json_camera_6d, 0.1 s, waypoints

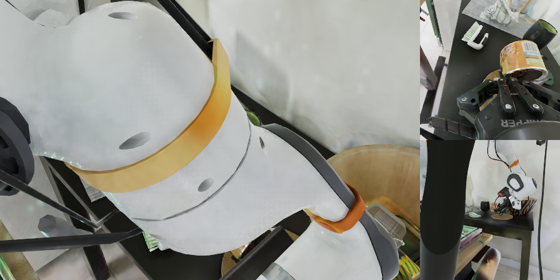R 52 207 742, -34 -14 93, 76 -62 19, 6. Camera 745, 0 -69 -72
{"arm": {"position": [0.052, 0.207, 0.742], "rotation": [-0.553, -0.769, -0.322, 0.759, -0.624, 0.186], "gripper": 0.006}}

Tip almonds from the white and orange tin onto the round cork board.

{"arm": {"position": [0.058, 0.220, 0.739], "rotation": [-0.468, -0.768, -0.438, 0.791, -0.585, 0.180], "gripper": 0.000}}
